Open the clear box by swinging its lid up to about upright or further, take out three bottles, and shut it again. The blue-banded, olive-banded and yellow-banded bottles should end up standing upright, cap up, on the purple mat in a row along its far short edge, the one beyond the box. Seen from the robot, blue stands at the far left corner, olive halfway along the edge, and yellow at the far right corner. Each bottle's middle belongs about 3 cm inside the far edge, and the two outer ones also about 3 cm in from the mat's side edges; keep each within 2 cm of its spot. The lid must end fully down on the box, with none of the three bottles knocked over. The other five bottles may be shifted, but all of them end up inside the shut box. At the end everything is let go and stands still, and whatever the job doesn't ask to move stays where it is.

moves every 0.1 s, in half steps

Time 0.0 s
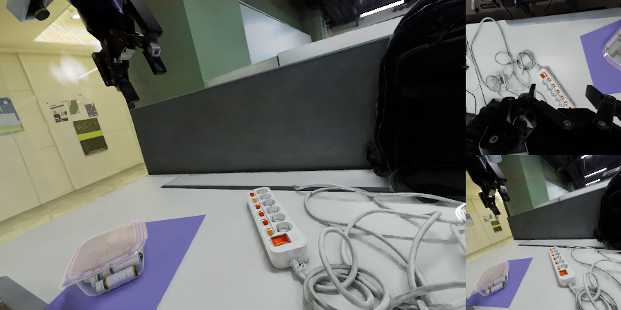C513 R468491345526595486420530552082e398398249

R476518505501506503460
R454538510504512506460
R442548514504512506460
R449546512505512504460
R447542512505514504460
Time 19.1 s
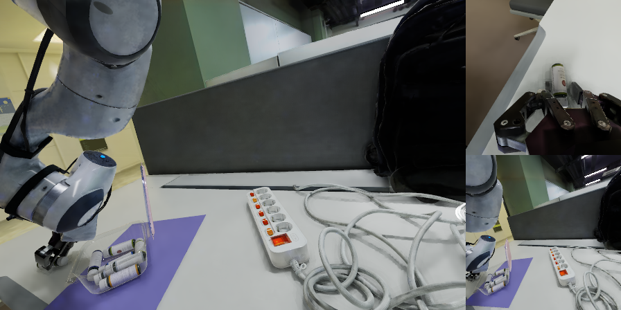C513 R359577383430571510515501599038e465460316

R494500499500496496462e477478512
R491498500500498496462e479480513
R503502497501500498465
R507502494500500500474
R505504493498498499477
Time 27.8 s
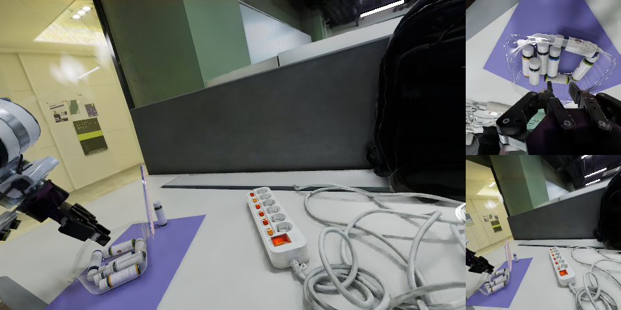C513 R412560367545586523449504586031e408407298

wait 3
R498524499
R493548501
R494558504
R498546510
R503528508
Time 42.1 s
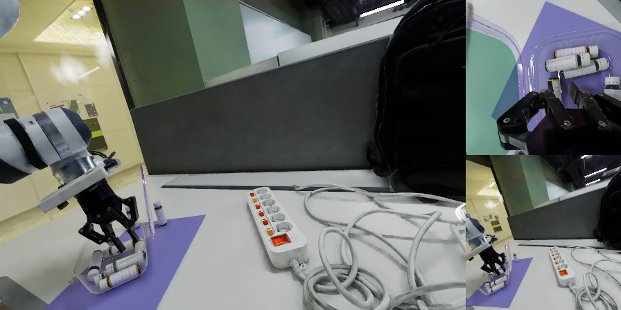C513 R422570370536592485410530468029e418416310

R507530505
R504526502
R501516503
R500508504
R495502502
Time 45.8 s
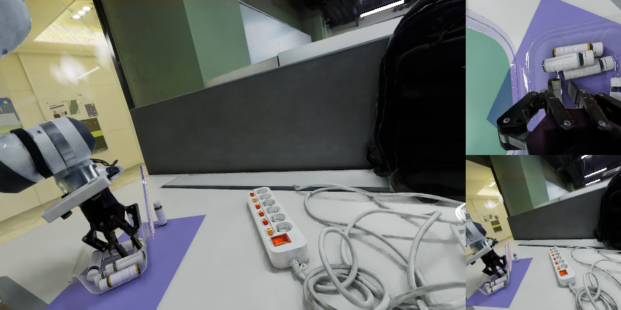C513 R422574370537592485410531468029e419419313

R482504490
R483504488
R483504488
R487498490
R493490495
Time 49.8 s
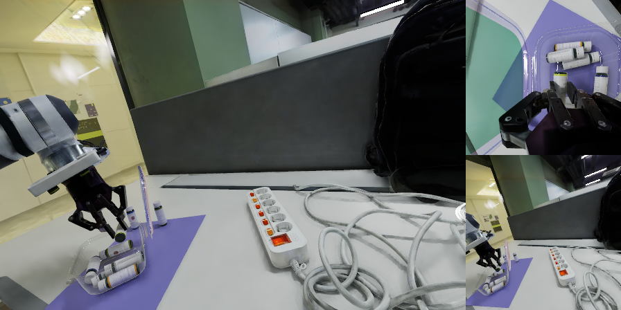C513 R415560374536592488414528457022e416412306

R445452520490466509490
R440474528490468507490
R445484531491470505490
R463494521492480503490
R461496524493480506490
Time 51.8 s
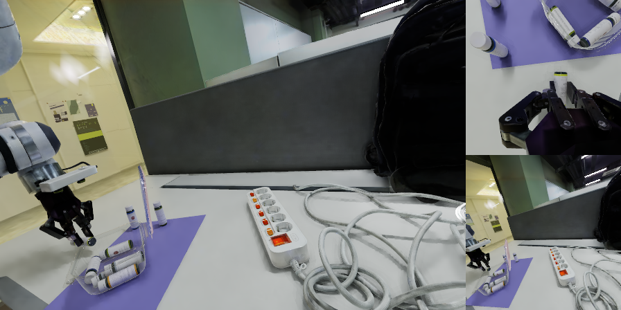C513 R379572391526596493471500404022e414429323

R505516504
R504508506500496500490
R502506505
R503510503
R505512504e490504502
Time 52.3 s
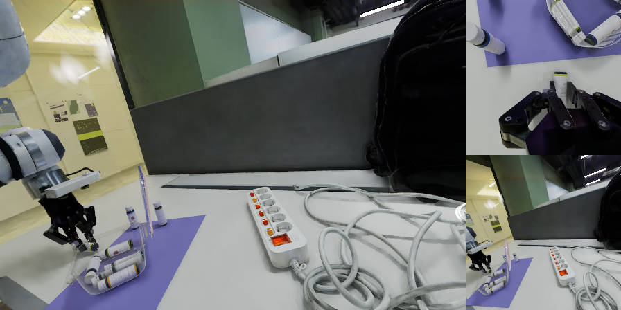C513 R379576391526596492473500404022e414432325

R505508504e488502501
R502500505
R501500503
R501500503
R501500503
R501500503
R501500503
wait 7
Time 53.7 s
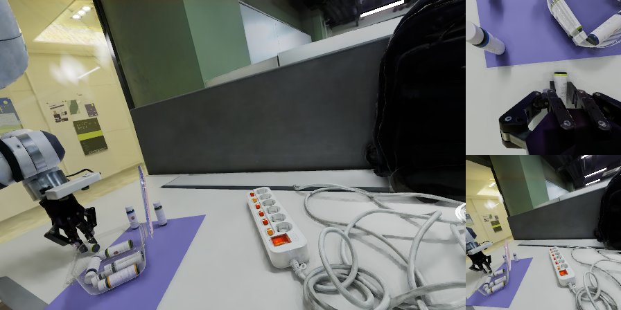C513 R379577391526596493473500404022e412432326

R501498503500500500515
R501498503500500500515
R498496504496500485515
R497494503492500468510
R484490506491500461500
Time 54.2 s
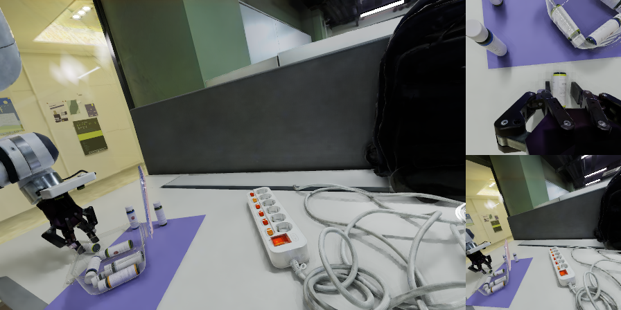C513 R378577391539591489473500404037e406436327

R487492505491500461500
R499494506490502463500
R496496509490502463500
R490496507490500463500
R490494507490500463500
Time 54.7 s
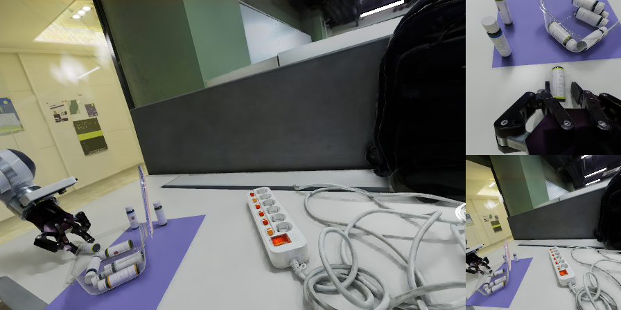C513 R376577392567572482473500404038e389451332

R492496508490500463500
R493496510490502463500
R495498507494502478500
R496496505498500495500
R505488504499500502462
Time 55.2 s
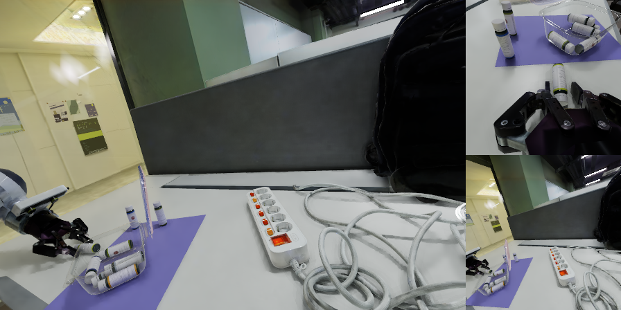C513 R375577393580556478474500404036e377468332

R504490500499502502462
R500496496500502500464
R499494497501500498474
R500494500498500499476
R500496500500500500477
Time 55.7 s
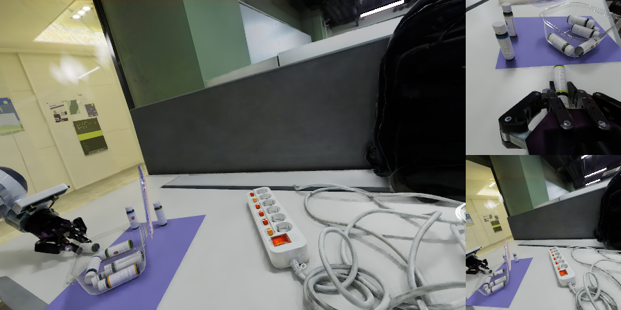C513 R375577393580556478473500404023e378467332

R500498500500500500477
hold
hold
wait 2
R502466501
R502434501501500503490
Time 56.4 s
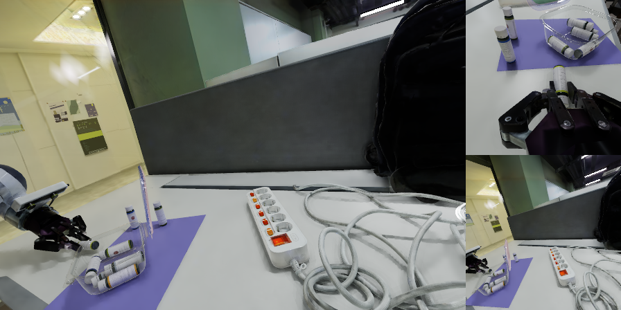C513 R375573393580556478474500404023e379462331

R498400499505502518490
R500396496510502533490
R508396497512502538490
R511400496513502536490
R527414514511502535490
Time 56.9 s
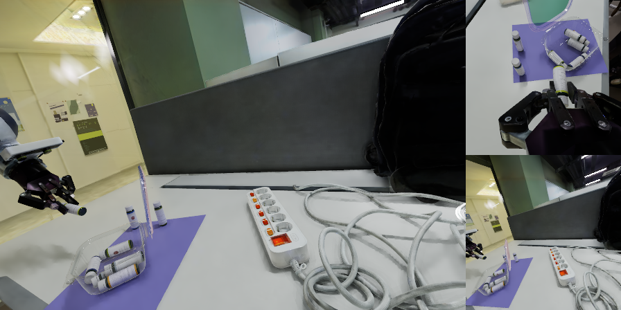C513 R376544395561578484471502404023e395431322

R547424527510502537490
R561458535510502533490
R555484533508500526490
R545498533507500523490
R527494523504502515490
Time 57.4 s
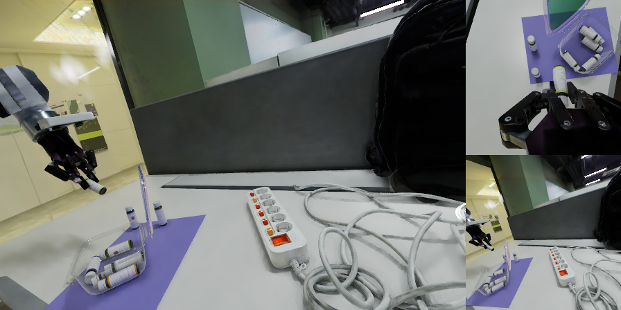C513 R390535404539591490469503405023e409419314

R536490522504502515490
R534496528506500520490
R558494541508500526490
R544496524504500517490
R527500518504500515490
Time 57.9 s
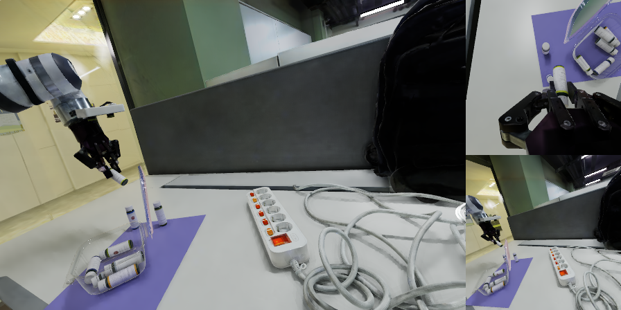C513 R402534411524597494468502405023e417417311

R531498524506500520490
R565496535508502526490
R548498521505502518490
R527502514504500515490
R537504516506500520490
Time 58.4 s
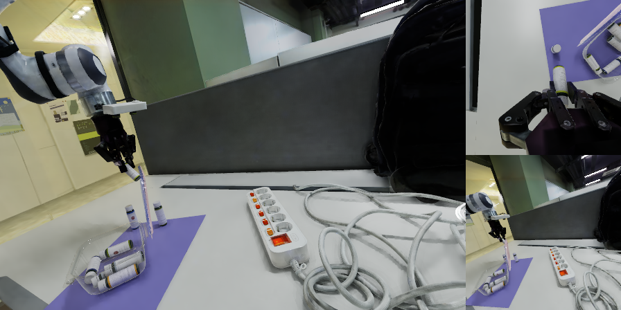C513 R413533417508600500467502406023e424417310

R573504523508502526490
R548506515506500516490
R526506509504500515490
R536504512506500520490
R578510512508502526490
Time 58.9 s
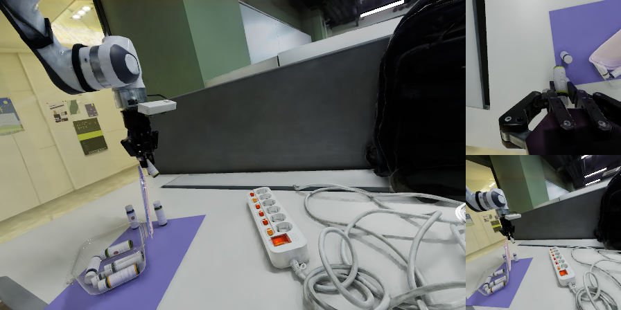C513 R428534420490599506465502406023e434418308

R551512509505502518490
R527512503506500516490
R536510498509500519490
R574520491510502526490
R548516495505500518490
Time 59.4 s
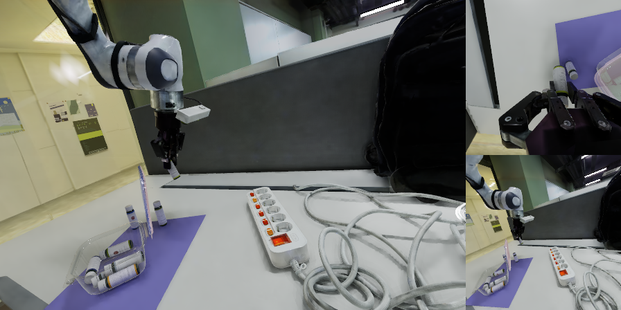C513 R444539419473595512464501407023e448423305

R518518488506500516490
R512522473507500518490
R544538454509502524490
R534526473506502516490
R506530487506500516490
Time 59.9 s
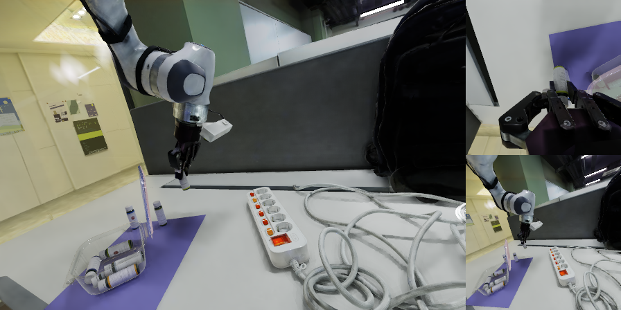C513 R450546412458589517464500407023e459427299

R496540483507500518490
R518560469509502524490e553542484
R523562477508502517490e543540492
R503546497504502506490
R493540506
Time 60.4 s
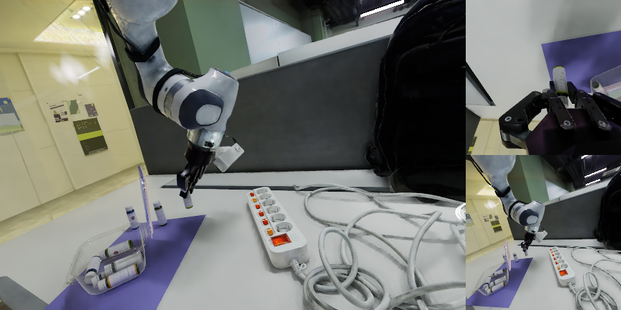C513 R451559407448583521463500407023e467435298

R499526502
R508524497
R506522501
R501524503
R500522504
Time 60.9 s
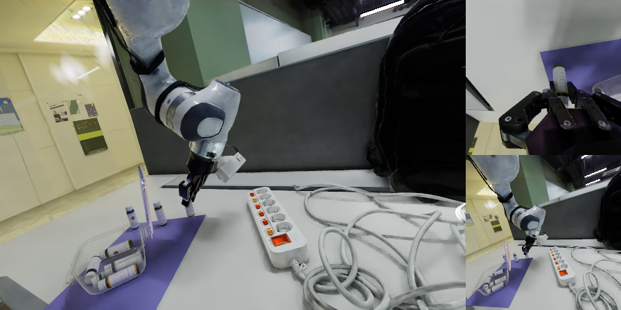C513 R451565406448583521463500407023e468438300

R503516503
R503516503
R503518503
R503518503
R503512503
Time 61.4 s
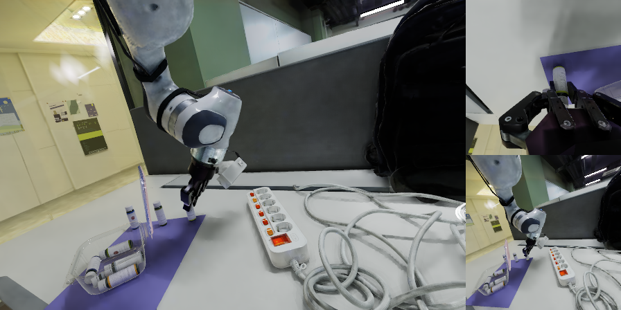C513 R451569406448583521463500407023e469441301

R503506503
R503502503
R503502503
hold
hold
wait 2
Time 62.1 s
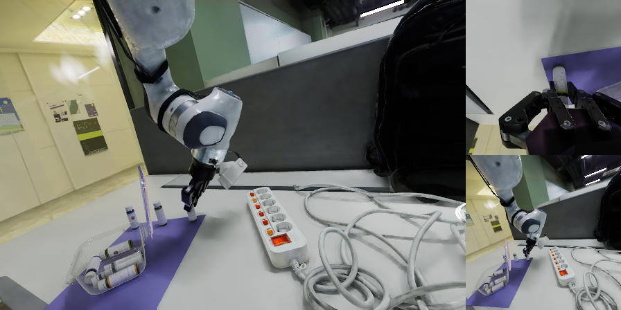C513 R452569406448583521462500407023e469441301

hold
hold
R500500500500500500526
R500500500500500500526
R513472495500500500522
R527444488500500500514
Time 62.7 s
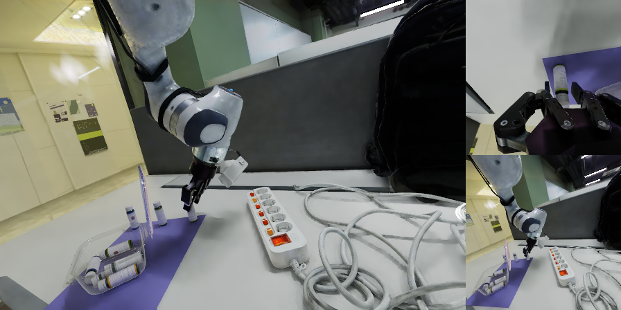C513 R454566406448583522462501407042e468439300

R532414481495506496506
R526410481490514493500
R512416488486522487500
R508418492485528485500
R506420492484528482500
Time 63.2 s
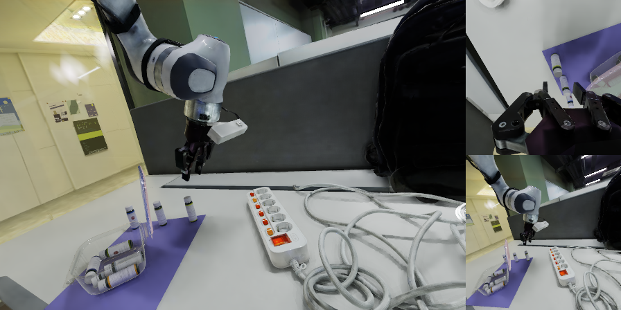C513 R460543404461590521446496416045e456422294

R501420492483528484500
R497420492483528484500
R496420489483528484500
R483428473483528484500
R473436462483528484500
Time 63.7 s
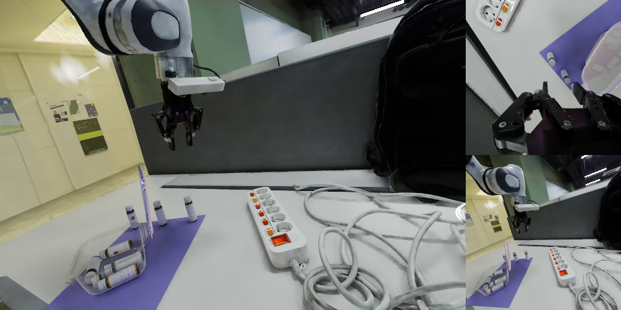C513 R458522401480597515425494434045e437408289

R463462449483526484500
R456480446485524485500
R469496456490518489500
R473500457491516490500
R470502459491518490500
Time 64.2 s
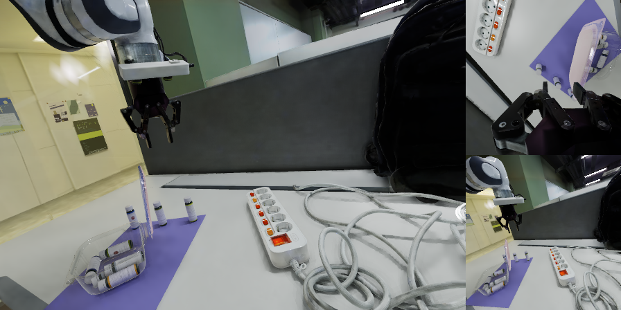C513 R449517390493600506413497451045e422401282

R466502459490516489500
R478498475494510493500
R487500479495506496500
R491504476496506498500
R483502475497504497500
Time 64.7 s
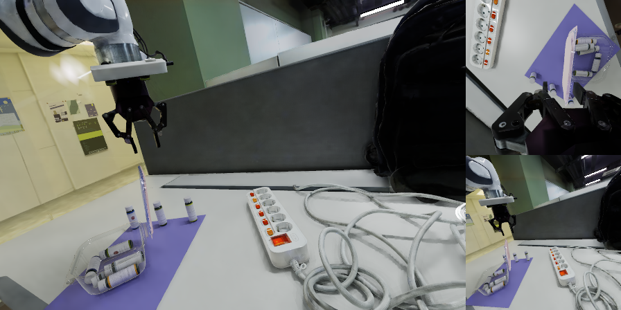C513 R443517384498600502409499457045e415399279

R484500482
R489500486498504499500
R493502486
R491500485498504499500
R488500484
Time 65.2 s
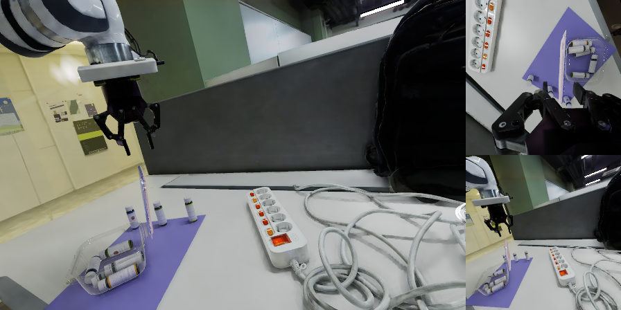C513 R440517381500600501408500460045e411399277

R489500486499502497500
R495502491
hold
hold
hold
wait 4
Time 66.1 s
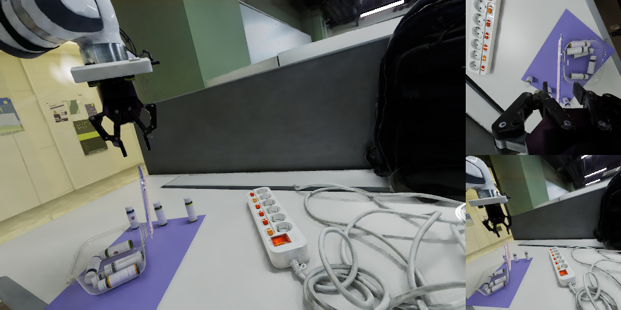C513 R439517379501600500408501460045e410399276

R502520496500500500489
R501540494500498500489
R501552494500498500492
R502548496500498500500
R473524486501498498500
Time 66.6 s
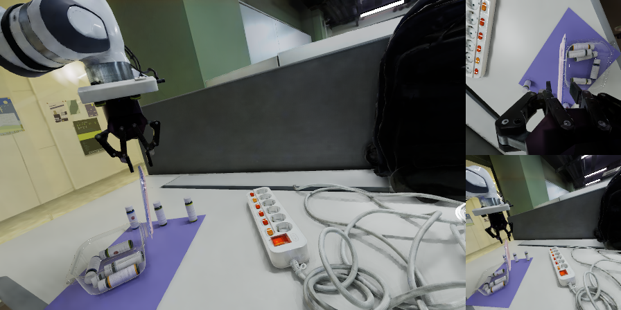C513 R439527378500600500409500459034e413399278

R445506476502500496500
R429494469503500493500
R457494479
R465508480505500493500
R455516478507502490500
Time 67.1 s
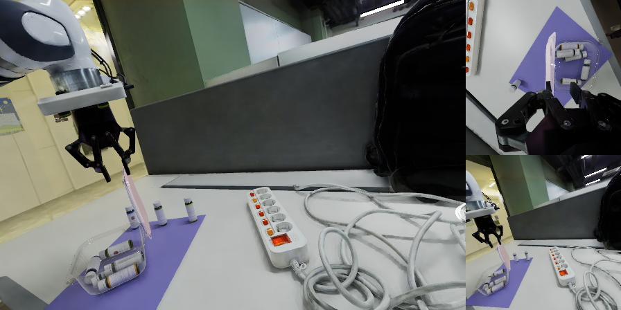C513 R426528372506600503409507459034e403398273

R442516472506500485500
R447520472509500480500
R457528479510502476500
R464528482509500480500
R468530484510500478500
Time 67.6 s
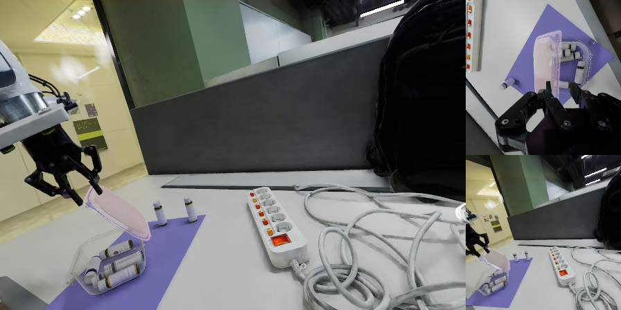C513 R413535366524597511412526460034e391400268

R473536486511502474500
R462554481515500471500
R464554482515500471500e434524521
R480536491509502480500e451520518
R481540494507502484500
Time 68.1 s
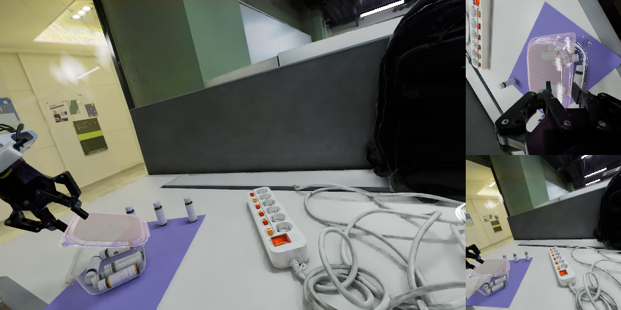C513 R404546362543588520420548464034e378405271

R484542497507500484500
R485540494506500485500
R488532497504500491500
R494526499502502495500
R496528500502502495500
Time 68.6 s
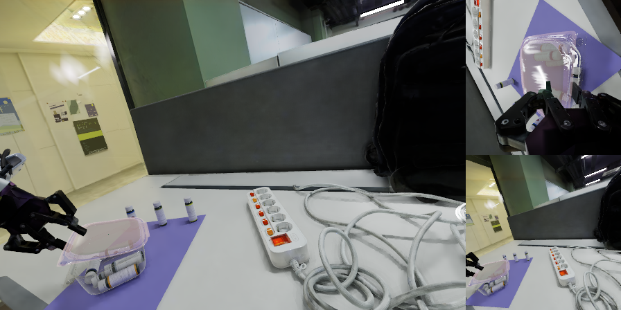C513 R401555360552582523425557466034e364413273

R494516499
R496512500
R498512499
R496516498
R497508501
